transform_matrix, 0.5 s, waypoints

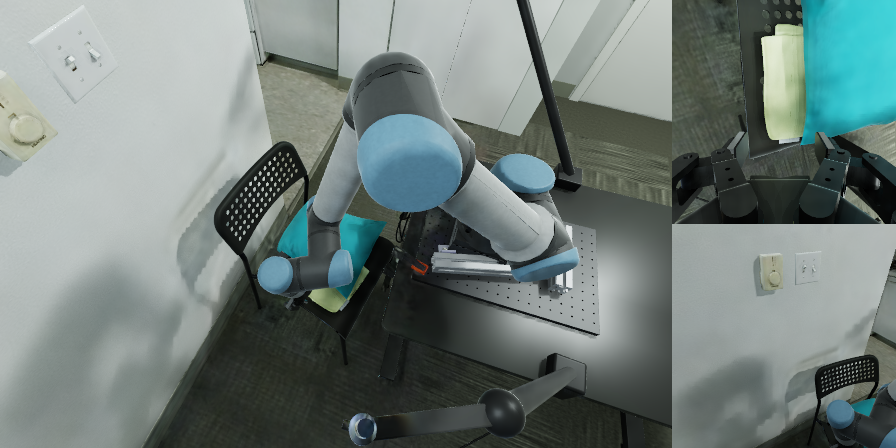R 386 266 -110, -9 -31 -95, -25 -91 32, 60. Camera 177 589 849, 20 -49 -85, -93 -38 0
matrix: 0.965 -0.246 -0.088 0.386 -0.261 -0.914 -0.309 0.266 -0.004 0.322 -0.947 -0.110; gripper: 0.060

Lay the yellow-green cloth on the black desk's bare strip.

matrix: 0.970 -0.173 -0.171 0.403 -0.243 -0.702 -0.669 0.258 -0.004 0.690 -0.723 -0.243; gripper: 0.041
